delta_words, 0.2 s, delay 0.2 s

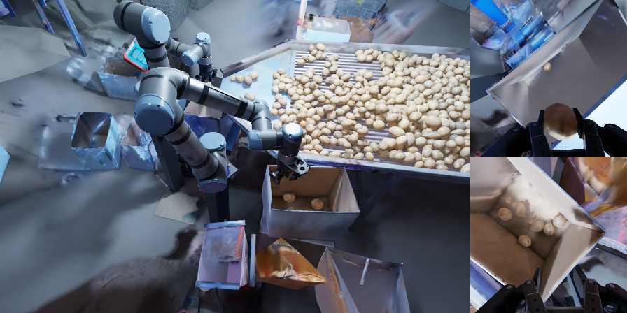R 203 1090 684, 0 100 0, -77 0 -64, 53. L -167 1170 1397, 0 100 1, 80 0 59, 45. Camera 1203, 0 80 59, 100 0 0

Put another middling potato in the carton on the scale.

R right 18 down 1 away 180 ccw 9 L left 4 down 5 away 1 open 25
